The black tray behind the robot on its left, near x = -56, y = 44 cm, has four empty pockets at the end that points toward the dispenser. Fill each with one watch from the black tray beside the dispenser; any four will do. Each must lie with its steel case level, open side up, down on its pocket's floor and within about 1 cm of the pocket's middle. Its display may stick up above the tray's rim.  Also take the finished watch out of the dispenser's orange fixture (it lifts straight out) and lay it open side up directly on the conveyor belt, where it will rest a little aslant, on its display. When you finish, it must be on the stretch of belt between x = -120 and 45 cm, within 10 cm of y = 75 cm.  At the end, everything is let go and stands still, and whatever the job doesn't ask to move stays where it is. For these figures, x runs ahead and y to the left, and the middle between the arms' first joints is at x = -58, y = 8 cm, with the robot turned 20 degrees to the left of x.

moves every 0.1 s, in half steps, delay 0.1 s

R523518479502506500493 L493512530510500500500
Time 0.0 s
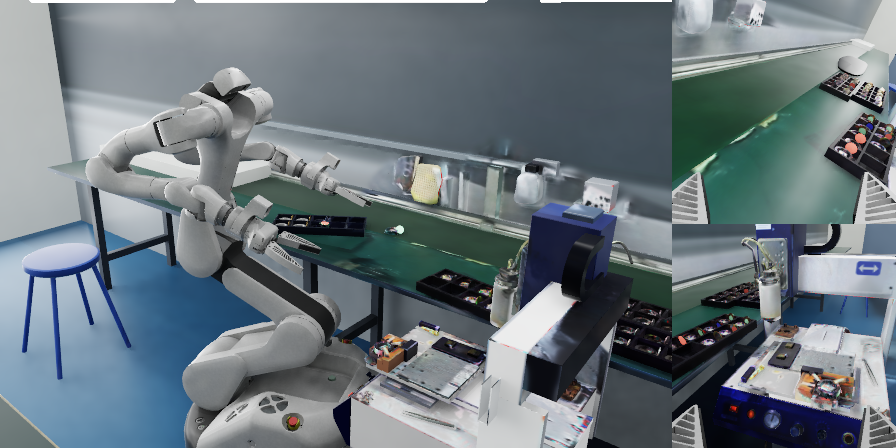C520 R484661617587538470467501406119e339619689 L527661736587538467478470407119e369616779

R546536458502510502493 L486522562520502503500
R572552437504514502484 L468536603536506505500e488430568
R589558425504516502488 L455540624544508508500e487402584
R597558420504518502482 L445536632550510510500
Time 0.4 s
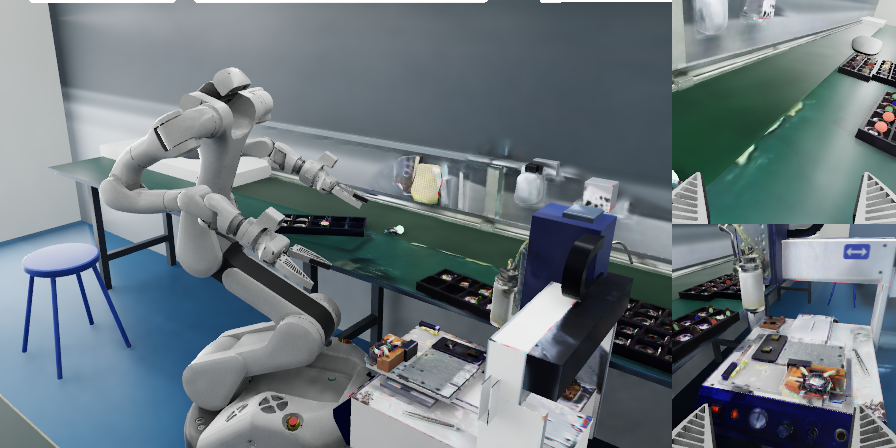C520 R492670608584542464460502409102e351634685 L523665752585545473477487404119e368608785

R597556420504518500489 L439530632550512512500
R597556420504518500483 L435520628549516516500e497372540
R595558421504518502489 L433514628549516518500e501372532
R580546437502516500488 L430504617549518520500
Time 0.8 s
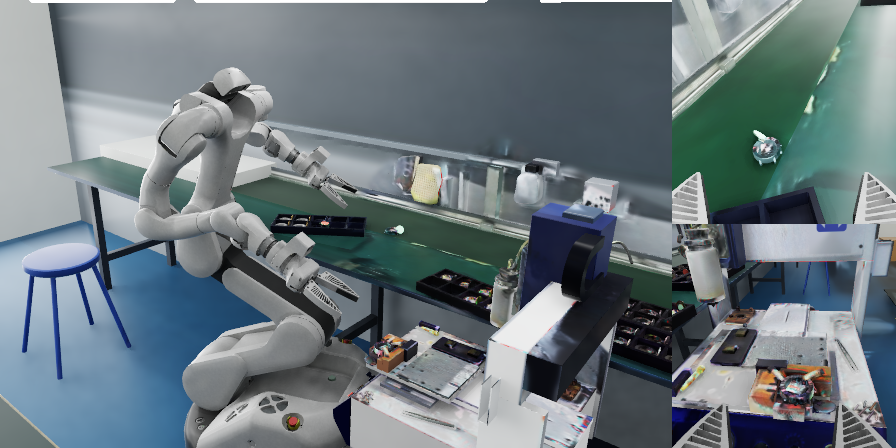C520 R510684591577545455448504415077e375651679 L512669780579559485468519407119e366585794

R566534450502512500495e577526467 L428496619549518522500
R539514473502506500500e537516471 L428484617549518524500
R518498491 L428476615549520526500e497424462
R504498498 L441478588539516523500e491462460
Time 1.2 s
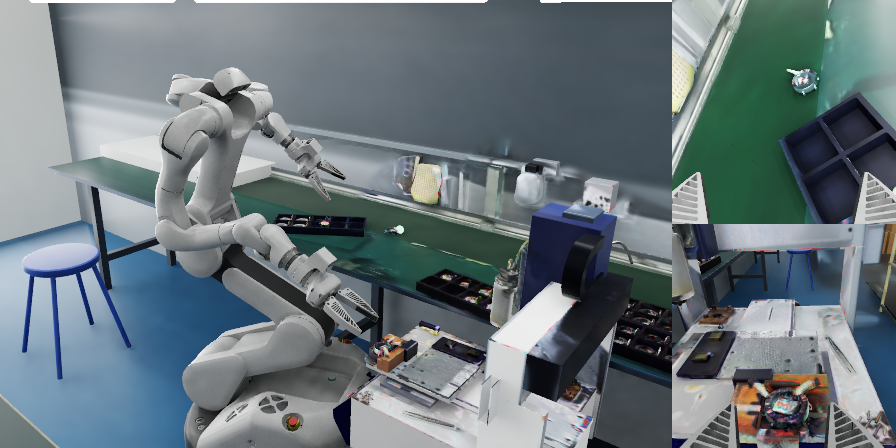C520 R520690583574546450442505419068e388656674 L499667805568573499452544424119e367563794

L458478562527510517500
L479488531514504509500
L490498508e496504492
Le494512494
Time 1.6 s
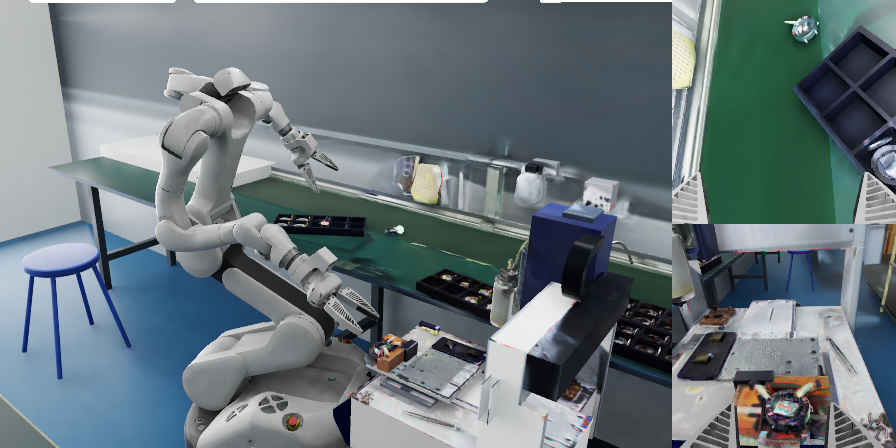C520 R520690583574546451442505418068e389657674 L492664816561579508443550435119e366557789

hold
hold
hold
R517510487
R533522473
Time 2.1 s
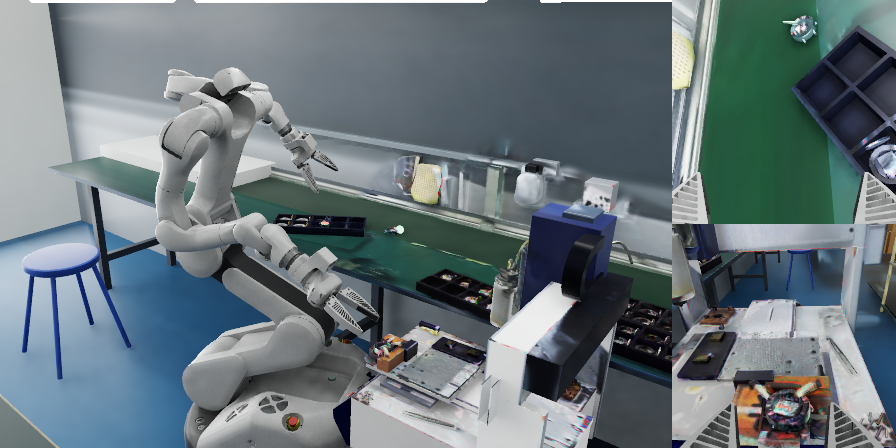C520 R520691583574546451442505419068e390657673 L492664815561579508443550435119e365558788

R541522467498500498493
R541518469498500498493
R531514479500500498495
R523508485
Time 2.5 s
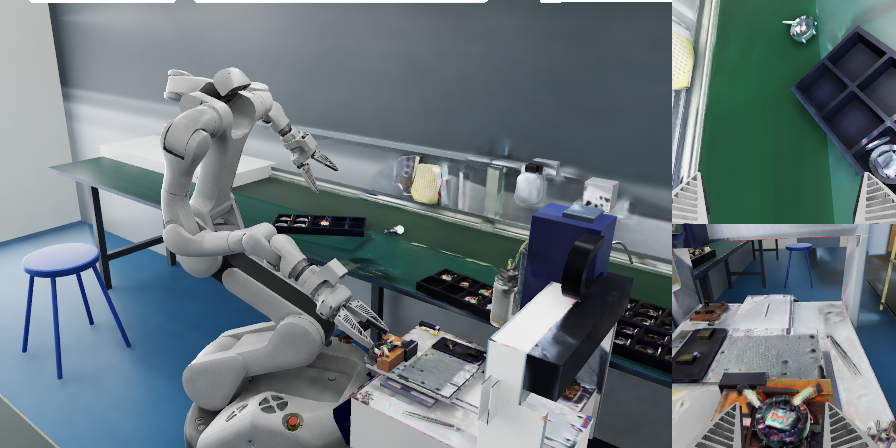C520 R527696577573547450442505419060e395658669 L492664815561579508443550435119e365558788

R512510492
R508514498
R504508500
R502504502e494502494
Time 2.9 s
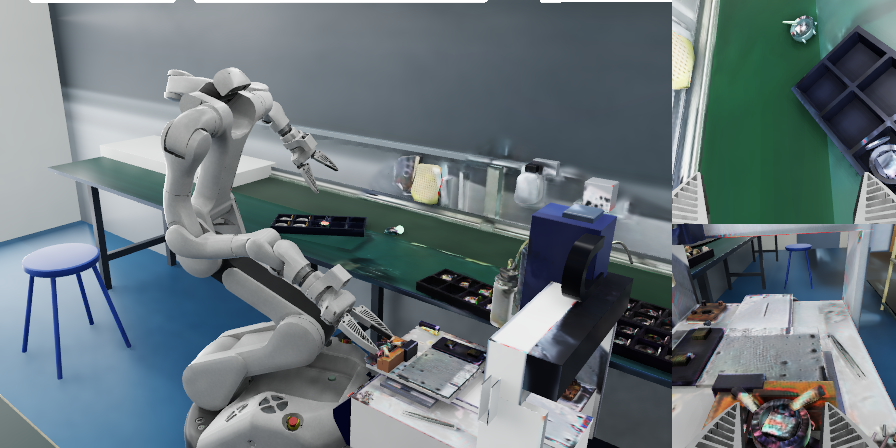C520 R529699576573546450442505419060e397659668 L492664815561579508443550435119e365558788

R500504502
hold
R500502504
R500502504
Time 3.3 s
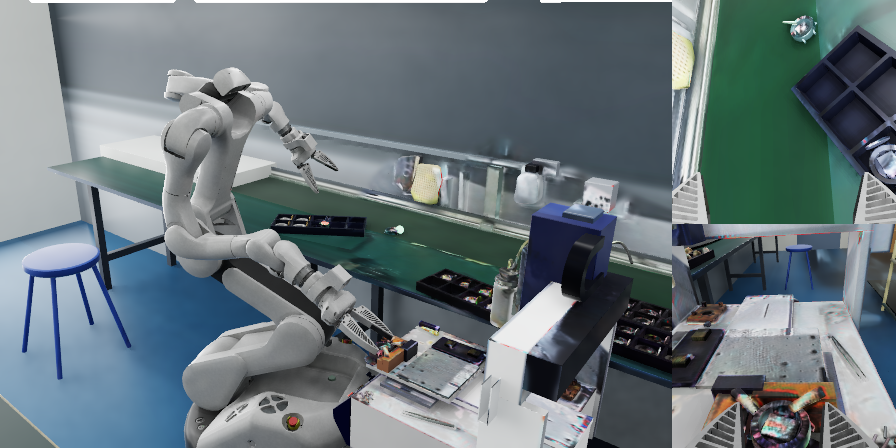C520 R529699575574546450442505419060e397659667 L492664815561579508443550435119e365558788

R500502504
R500502502
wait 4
R500502502500500500473
R500502502500500500473
R498504498500500500488
R498504500500500500491
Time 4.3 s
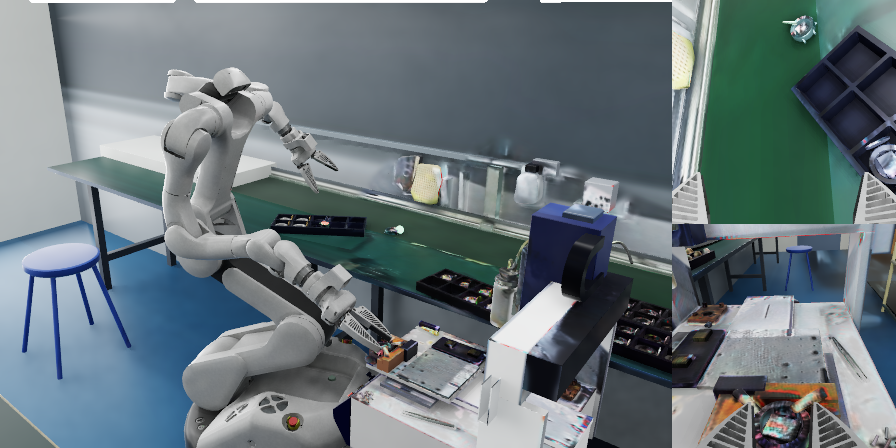C520 R529698576574545450442505419042e397659667 L492664815561579508443550435119e365558788

R498504500500500500491
R498504500500500502491
R498488500
R498472500
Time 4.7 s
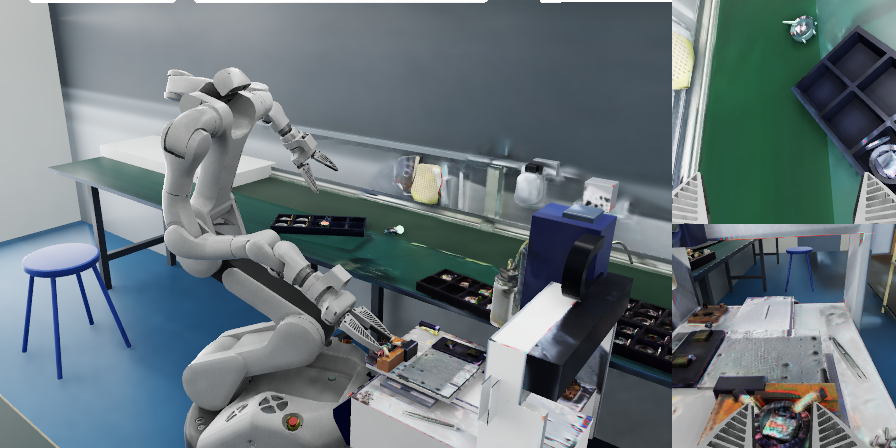C520 R529698576574545450442505419042e397659667 L492664815561579508443550435119e365558788

R502446498
R506424496
R513406526
R518400555500498496490
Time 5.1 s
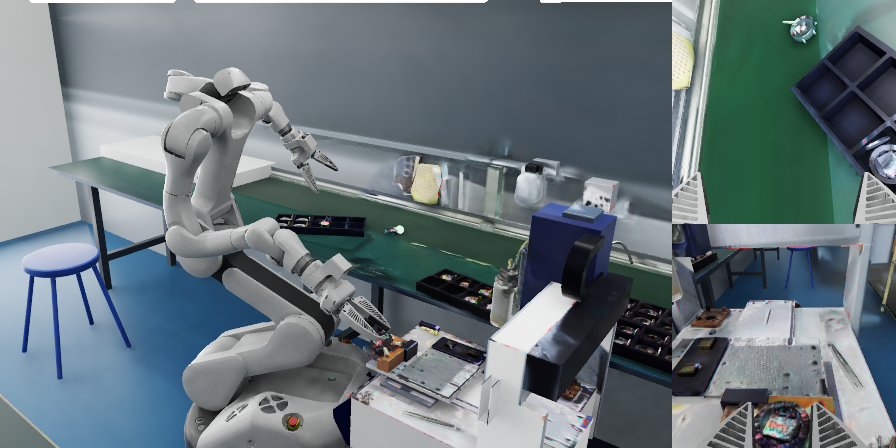C520 R528690578573547450442504418042e398659667 L492664815561579508443550435119e365558788

R533418595498482496490
R538438613496470498490
R539464628496466500490
R539476630496470500490
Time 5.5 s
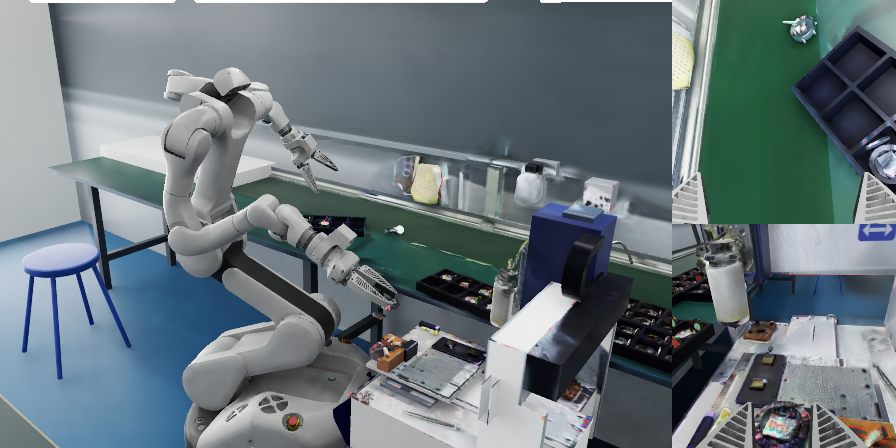C520 R535677598580546461455504411042e397659668 L492664815561579508443550435119e365558788

R539480630496470500490
R537478627496470500490
R541474626496470498490
R545472626496470498490
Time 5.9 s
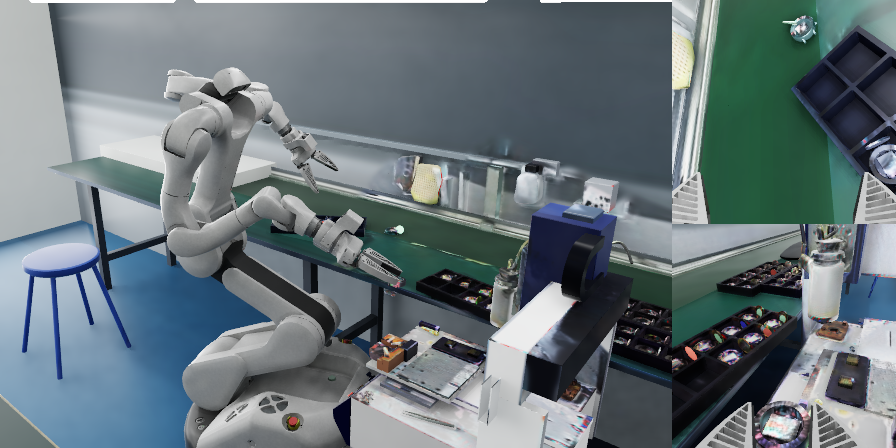C520 R543675627586546480476502403042e395659666 L492664815561579508443550435119e365558788

R545476626496470498490
R545480626496470498490
R543484626496472498490
R543486626496472500490
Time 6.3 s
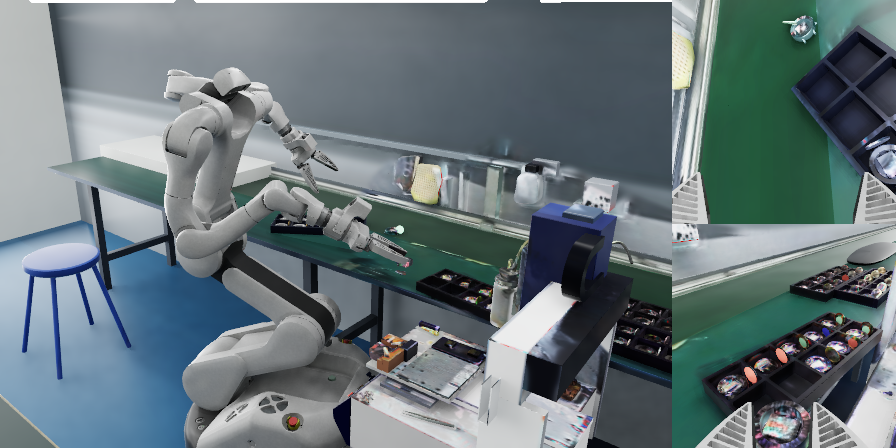C520 R551673655589546498497501400042e399660663 L492664815561579508443550435119e365558788

R545488626494472498490
R547488626492472494490
R547490626490474492490
R545492624488474492490
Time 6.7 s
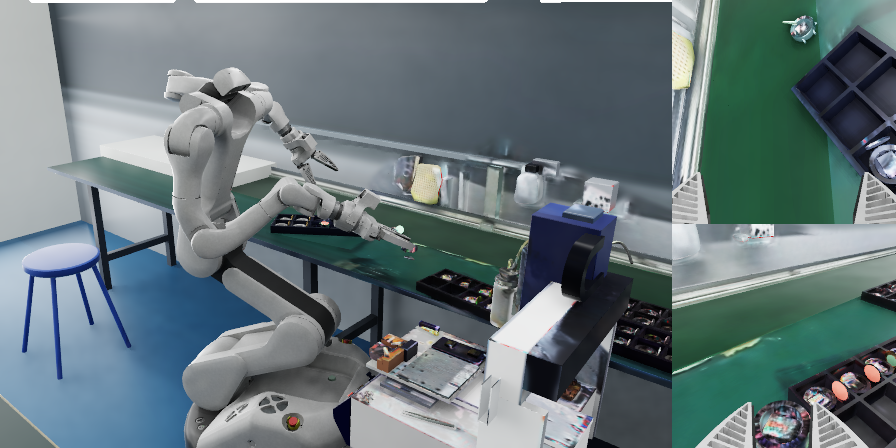C520 R558674683587546515518497402042e407660662 L492664815561579508443550435119e365558788

R545494626490474492490
R547496626490476492490
R547498628490476492490
R547496630492474492490
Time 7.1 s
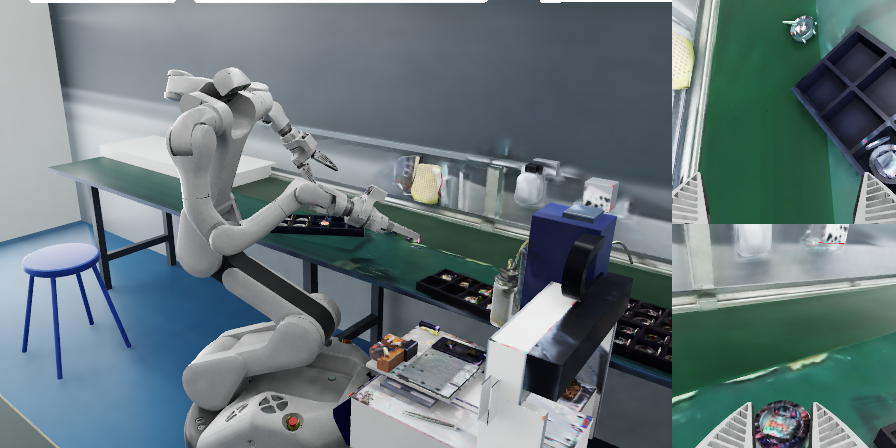C520 R564677710585545528536490407042e416658662 L492664815561579508443550435119e365558788

R549496630492474492490
R549496630490474492490
R549496632490474492490
R549494632490474490490
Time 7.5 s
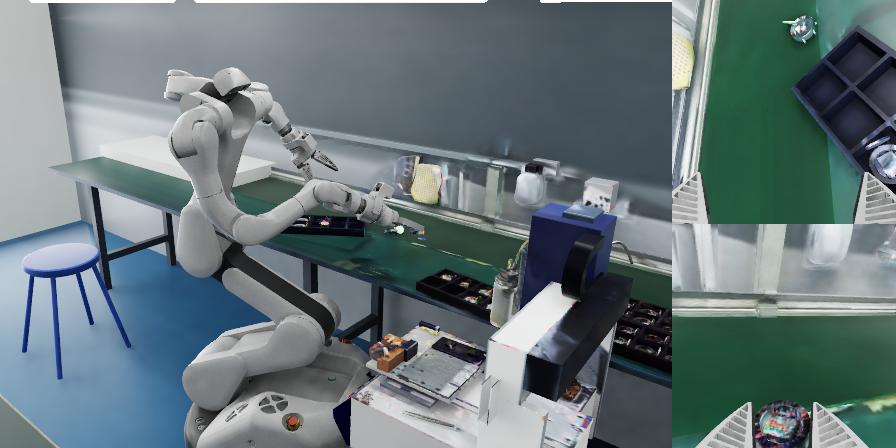C520 R571681738579545541553483417042e429653666 L492664815561579508443550435119e365558788

R547496632490472490490
R545498630490472492490
R542502606494478492490
R535506585496486492490
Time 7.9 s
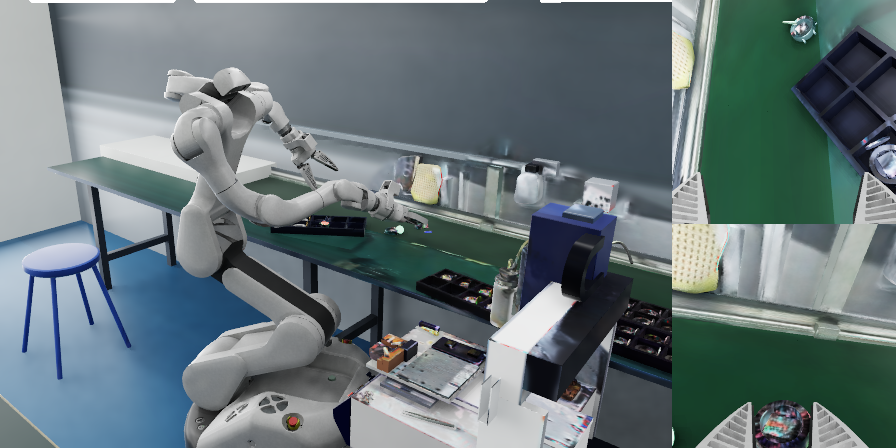C520 R578686764572545552566476429042e443644674 L492664815561579508443550435119e365558788

R522526549498492496490
R513536524e521468523
R508532506e516480509
R512514498
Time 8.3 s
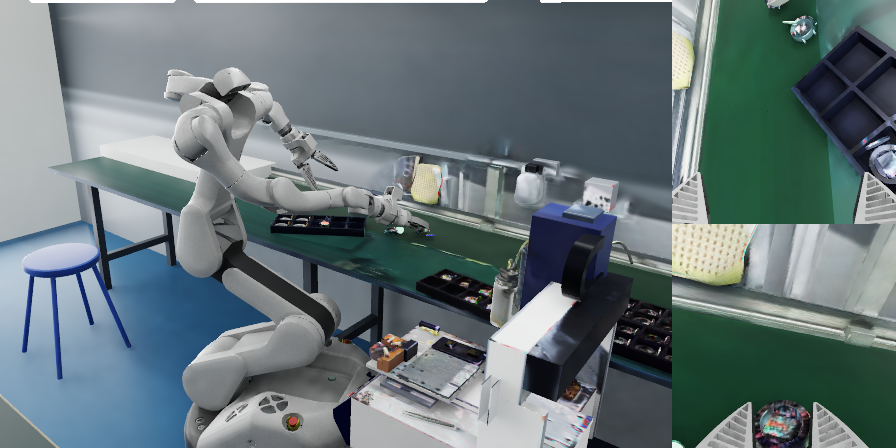C520 R580694773570545556570475433042e448635682 L492664815561579508443550435119e365558788

R510500498
R506500498
R500500500
R500500500
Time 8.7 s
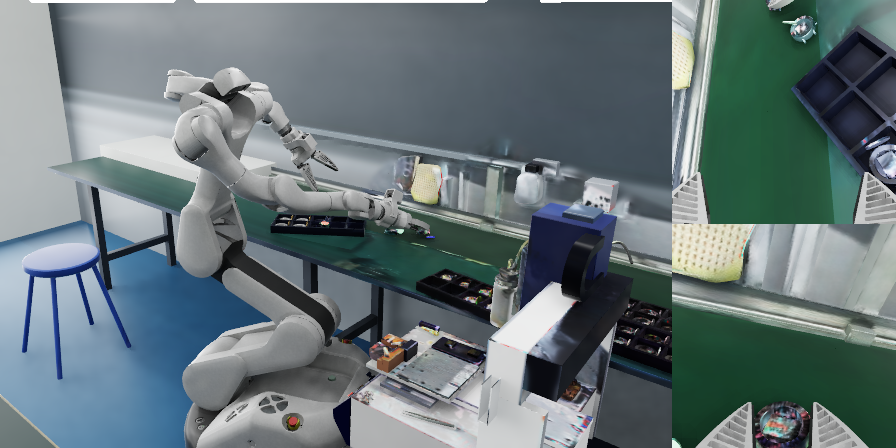C520 R580695773570544556570475433042e449635683 L492664815561579508443550435119e365558788

R502492500
R502488500
R502480500
R502484500
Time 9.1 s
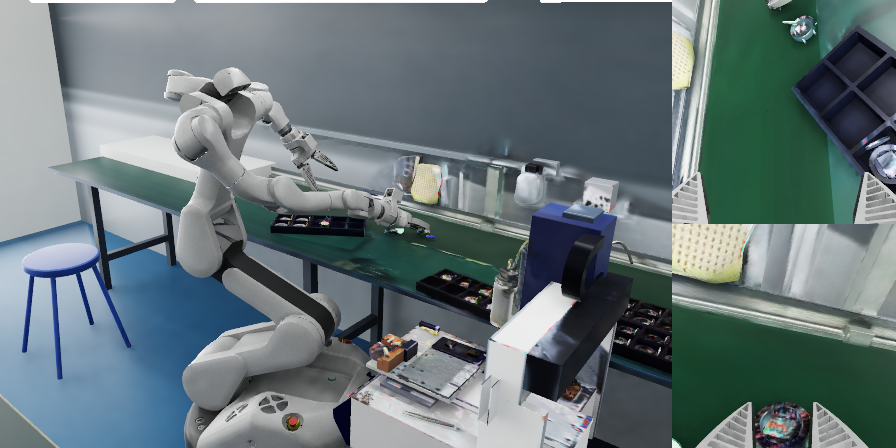C520 R580694773570545556569474433042e449635682 L492664815561579508443550435119e365558788

R502488502
R502494500
R502494500
R502494502
R502494502502500500521
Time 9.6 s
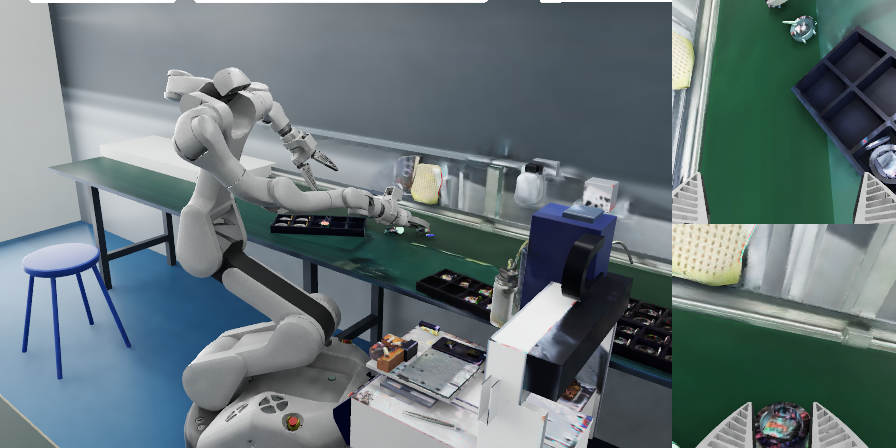C520 R580693772570545556570474433042e449636681 L492664815561579508443550435119e365558788

R502494502502500500521
R502496500500500500516
hold
hold
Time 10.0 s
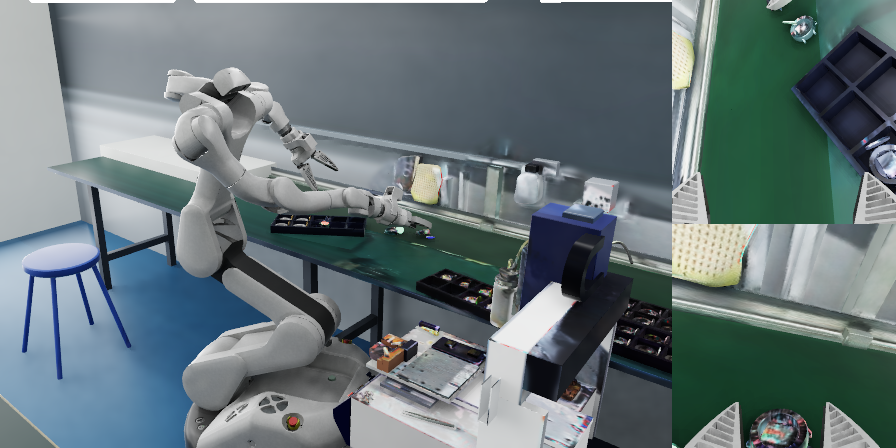C520 R580693773570545556570474433062e449636681 L492664815561579508443550435119e365558788

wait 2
R500486500
R500474500
R502460498
R500454496
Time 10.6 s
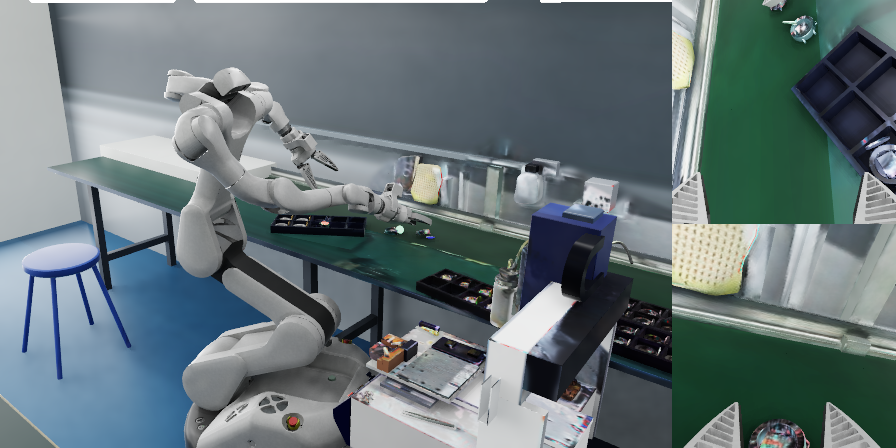C520 R580689773570544556570474433062e449637679 L492664815561579508443550435119e365558788

R495444468
R488438440502500502500e507530420
R490468394502502510494e508530400
R501492356497502514494
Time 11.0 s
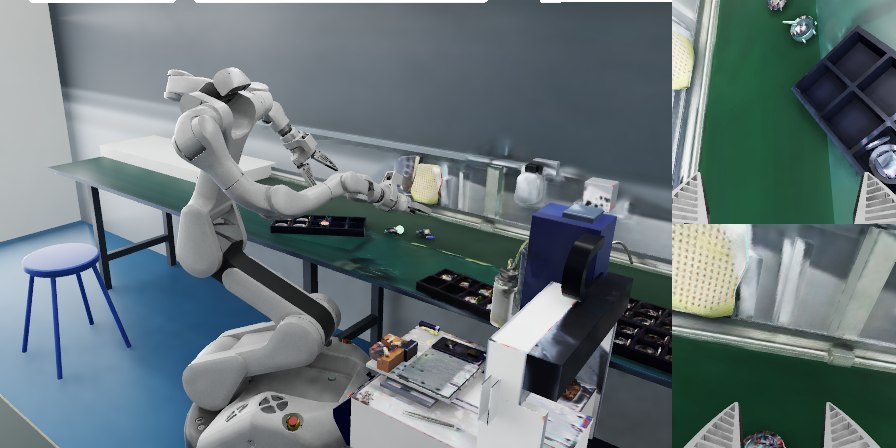C520 R578678766569545557571477433061e449640670 L492664815561579508443550435119e365558788

R508506340497504514492
R506510342497502514500
R504512344497502514494
R508510342497502514500
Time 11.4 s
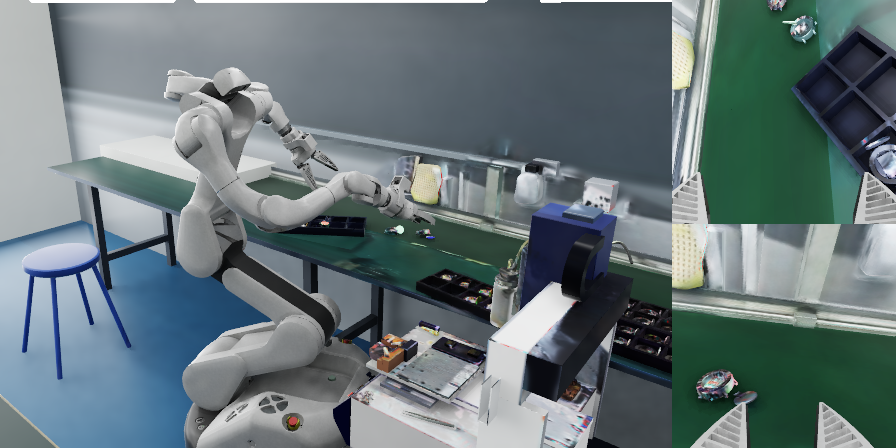C520 R578678737564552556572484432050e450643651 L492664815561579508443550435119e365558788

R506510344497502514493
R508508342497504514495
R506508342497504514493e499480430
R506508342499504514500
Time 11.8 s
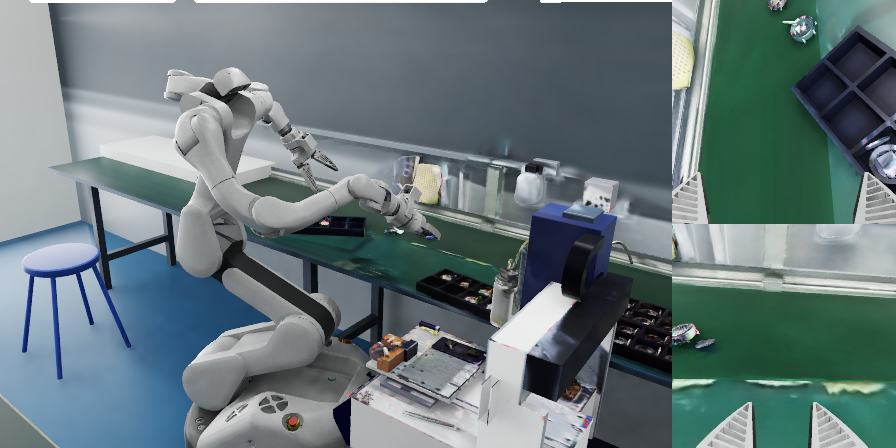C520 R579679708559558556573491432041e451640634 L492664815561579508443550435119e365558788

R506512340497504514494
R508508342499502514500
R512502344500502512493
R514500344500504512495
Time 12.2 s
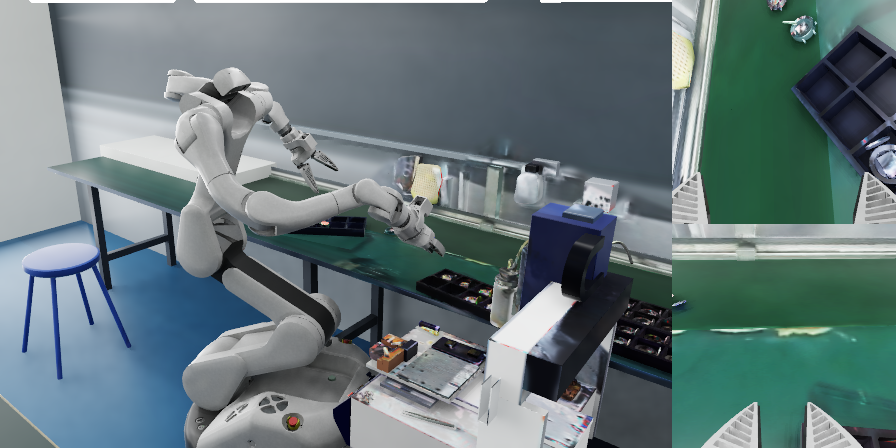C520 R579682678553565555573499432032e452634622 L492664815561579508443550435119e365558788

R511498376500504510500
R510498404498504506500
R506496450
R505498478
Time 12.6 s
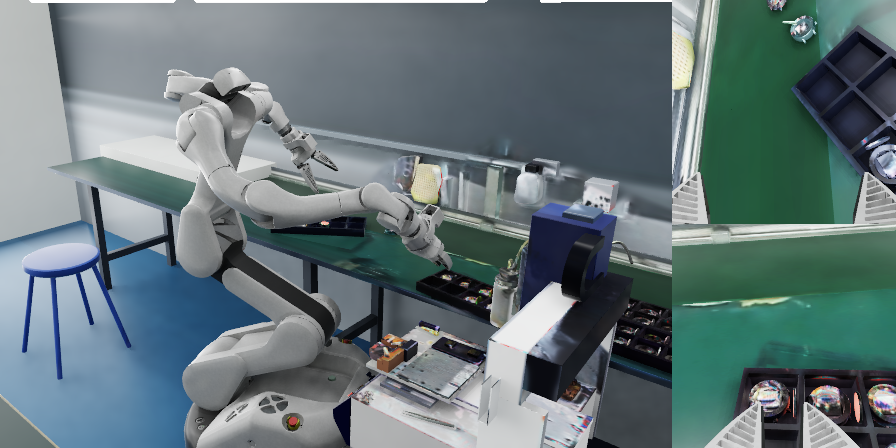C520 R580682657550568554571504430028e454627616 L492664815561579508443550435119e365558788

R502500494
R500502496
R500502496
hold
hold
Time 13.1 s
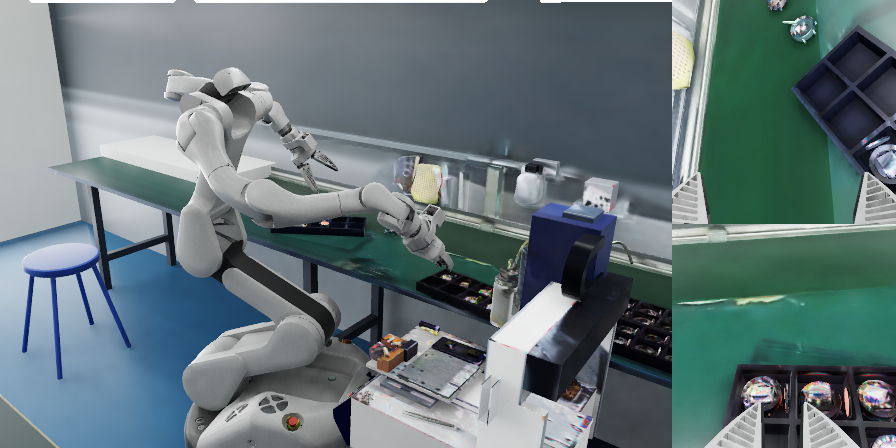C520 R580681655550568554571504430028e455626615 L492664815561579508443550435119e365558788

hold
R514512511
R529526525500502502500
R537530535502504500494
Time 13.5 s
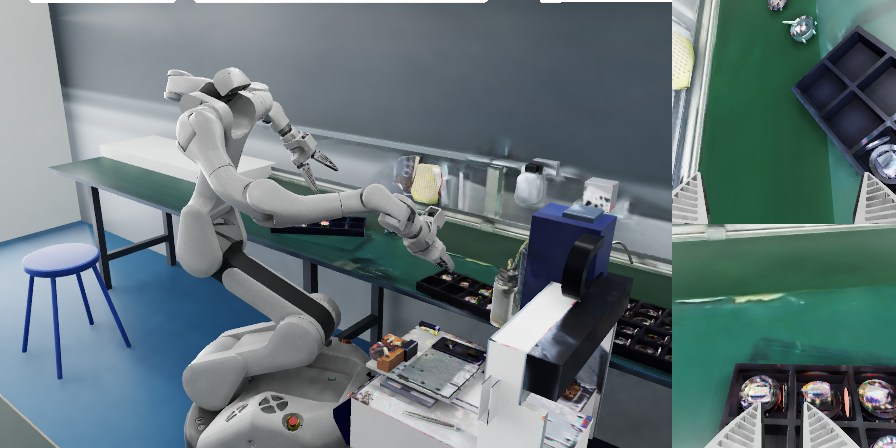C520 R582684656550568553571504430028e456626617 L492664815561579508443550435119e365558788

R539530539502504500494
R529532533500502500495
R525528527
R515518515500500500493
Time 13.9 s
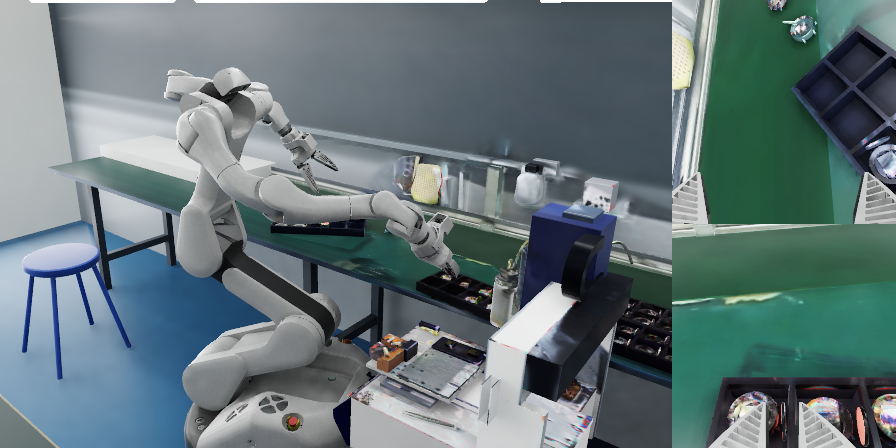C520 R588690662550568553570504428021e461626625 L492664815561579508443550435119e365558788

R508508506500500500494
hold
hold
hold
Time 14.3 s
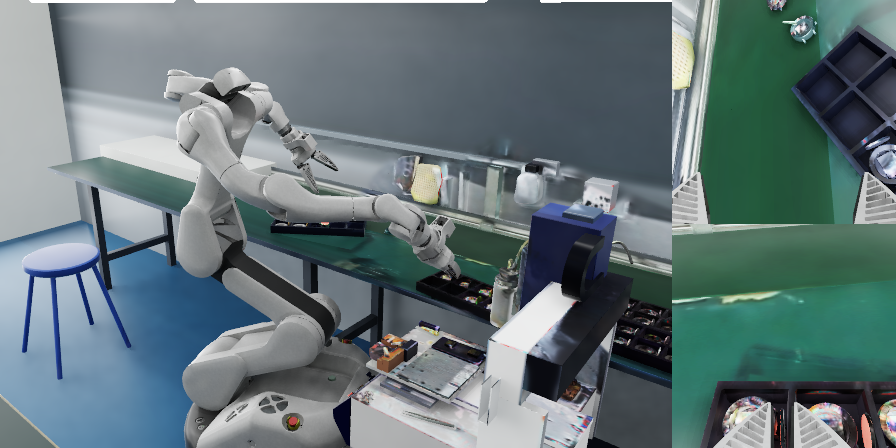C520 R589692664551568553570504428014e463625628 L492664815561579508443550435119e365558788

hold
R500500500500500500487
R500500500500500500487
hold
hold
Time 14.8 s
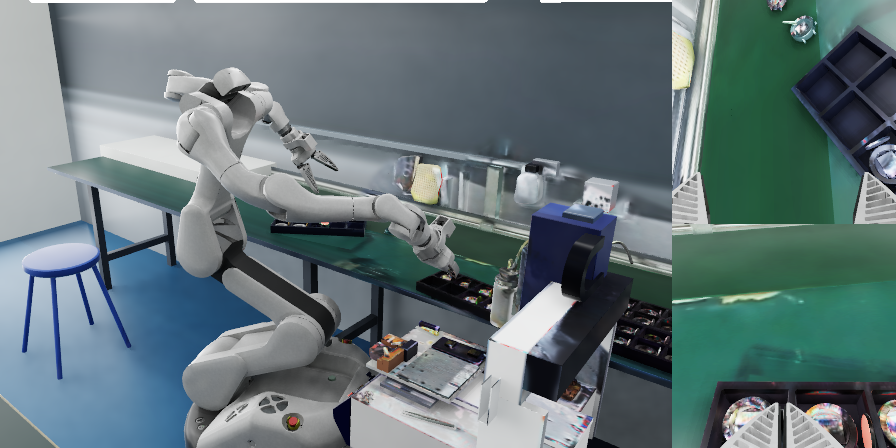C520 R589692664551568553570504428002e463625628 L492664815561579508443550435119e365558788

hold
R500480500
R498460500
R500436500
R500424500
R479428535502496498498
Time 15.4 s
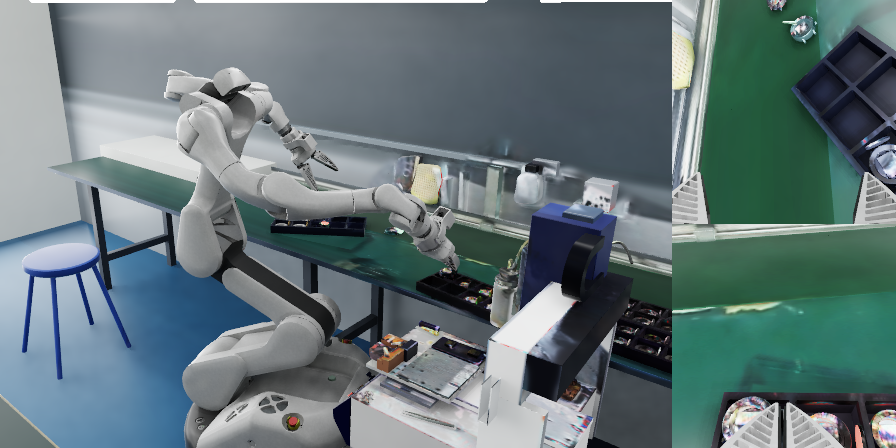C520 R589684664550569552570503428002e462624625 L492664815561579508443550435119e365558788

R457438568502490498498
R430472604500484500498
R420494619500480500498
R411504631500478500498
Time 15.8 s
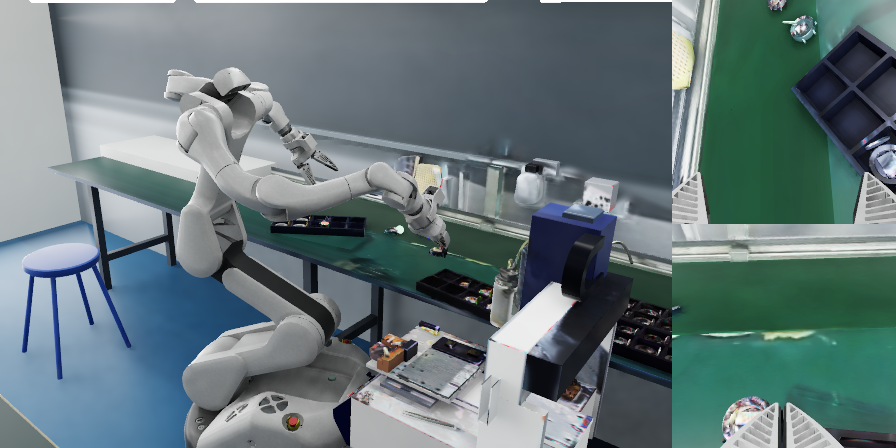C520 R581673678548568556575501434002e459626622 L492664815561579508443550435119e365558788

R411510631500480500498
R411508633500480500498e479542531
R409506635500478500498e483538539
R409504635502478500498
